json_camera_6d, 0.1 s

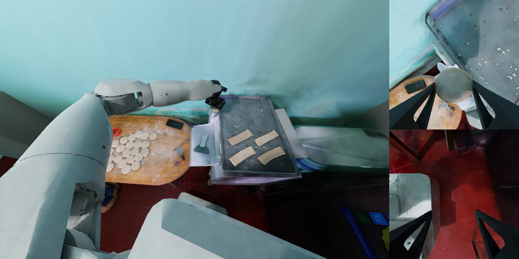R 404 818 857, 12 21 97, 94 28 -18, 89. L 145 -158 803, 23 27 94, 77 54 -34, 70. Base. Head 18 58. Camera 925, -1 -53 -85
{"right": {"position": [0.404, 0.818, 0.857], "rotation": [0.313, -0.935, 0.167, 0.942, 0.282, -0.182], "gripper": 0.089}, "left": {"position": [0.145, -0.158, 0.803], "rotation": [0.597, -0.798, 0.080, 0.768, 0.540, -0.344], "gripper": 0.070}, "base": [0.000, 0.000, 0.000], "head": [0.314, 1.017]}

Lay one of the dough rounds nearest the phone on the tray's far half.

{"right": {"position": [0.404, 0.819, 0.857], "rotation": [0.312, -0.935, 0.168, 0.942, 0.282, -0.182], "gripper": 0.089}, "left": {"position": [0.169, -0.158, 0.813], "rotation": [0.619, -0.780, 0.089, 0.752, 0.556, -0.354], "gripper": 0.069}, "base": [0.000, 0.000, 0.000], "head": [0.313, 1.019]}
